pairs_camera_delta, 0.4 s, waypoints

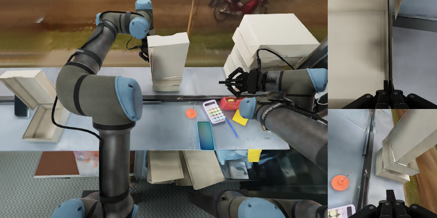R 274 -125 655, -70 -12 70, -1 -98 -18, 0. L -79 -280 866, 3 61 79, -99 12 -6, 2. Camera 737, -1 -49 -87

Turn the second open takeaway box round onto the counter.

R: position x=+0 y=+0 z=+0 grip=+1 | L: position x=-72 y=+68 z=-42 rotation rx=+0.2 ry=-12.2 rz=-21.3 grip=-2
